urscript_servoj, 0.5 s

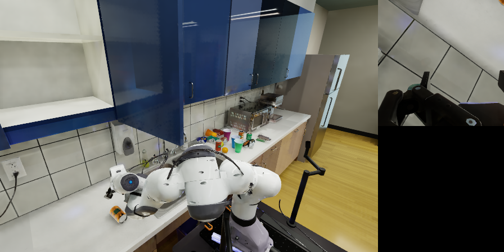R joints -75 -57 116 -126 20 187 9, 579 393 227, 83 -2 -56, -33 79 -51, 88. Camera -299 621 907, 68 -62 -38, -67 -74 0
servoj([-1.3145, -0.9987, 2.0262, -2.1941, 0.3552, 3.2551, 0.1544])
rq_move(0)

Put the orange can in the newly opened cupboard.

servoj([-1.3387, -0.9438, 2.0510, -2.2019, 0.3138, 3.2559, 0.1369])
